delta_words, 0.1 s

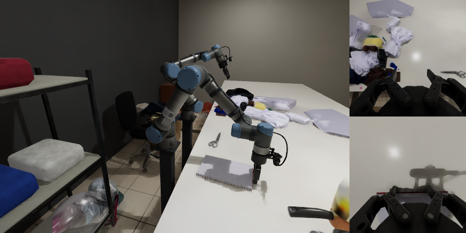R 443 664 805, -1 100 0, -41 0 -91, 88. L 507 245 1685, 45 88 -15, -34 1 -94, 88. Camera 665, 0 35 94, 100 0 0

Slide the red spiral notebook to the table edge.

R left 9 up 2 away 7 ccw 1
